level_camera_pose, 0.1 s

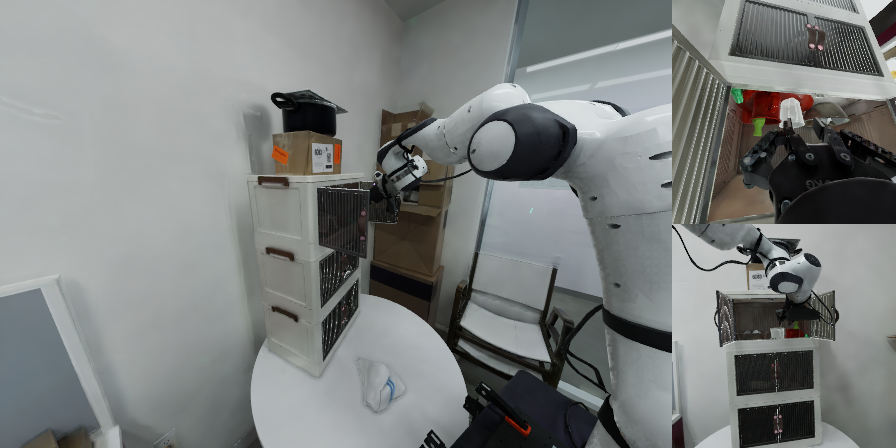R 65 177 854, -76 59 27, -33 0 -94, 42. Camera 831, 0 26 96, 100 2 0
R516544463424559527467500406042

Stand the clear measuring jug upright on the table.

R512547465422557525469499405042
